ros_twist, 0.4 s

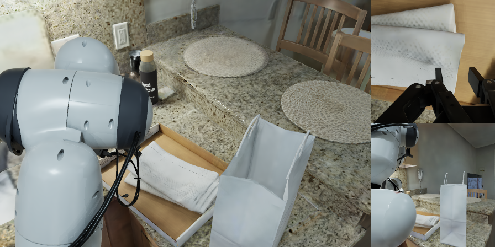R 418 426 90, 41 -13 -90, -13 97 -20, 40. Camera -9 -300 867, 52 58 -62, 74 -67 0

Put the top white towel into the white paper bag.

twist: {linear: {x: 0.010, y: -0.003, z: -0.035}, angular: {x: 0.00, y: -0.02, z: 0.00}}
gripper: {position: 0.040}
